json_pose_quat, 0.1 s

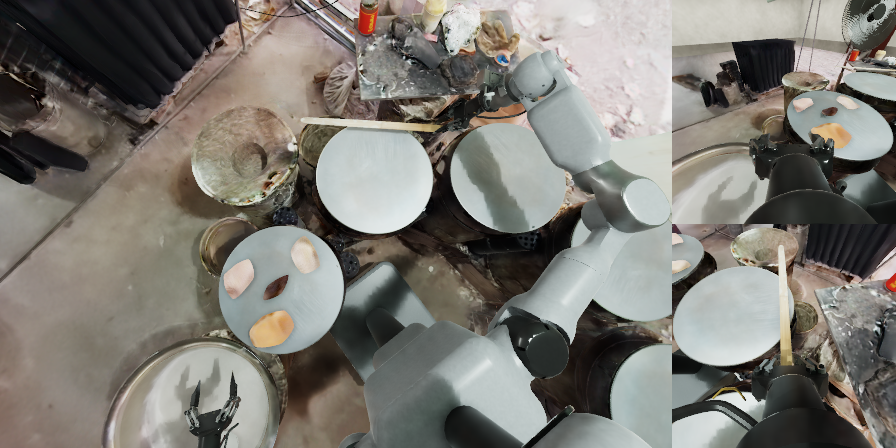R 517 -524 855, 30 36 -89, 75 -66 -1, 26. L 299 449 905, 75 -30 -59, -37 -93 0, 88. Camera 351 14 1675, 12 -10 -99, -59 -81 0
{"right": {"position": [0.517, -0.524, 0.855], "rotation": [0.103, -0.884, -0.401, -0.215], "gripper": 0.026}, "left": {"position": [0.299, 0.449, 0.905], "rotation": [0.086, 0.877, -0.166, 0.442], "gripper": 0.088}}

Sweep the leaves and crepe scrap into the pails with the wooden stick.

{"right": {"position": [0.483, -0.457, 0.856], "rotation": [0.115, -0.857, -0.455, -0.214], "gripper": 0.000}}
